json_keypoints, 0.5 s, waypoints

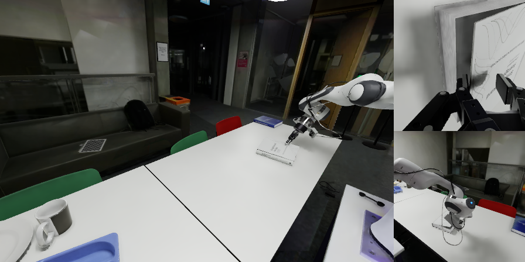R 521 -432 78, 26 58 -78, -15 82 56, 38. Camera 225 757 589, 66 -64 -39, -68 -73 4
{"arm": {"points": [489.9, -500.7, 171.2, 525.0, -455.4, 61.9, 516.1, -408.0, 94.1]}}

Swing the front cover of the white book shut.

{"arm": {"points": [485.0, -534.5, 269.3, 525.4, -507.1, 147.9, 509.3, -422.2, 206.5]}}
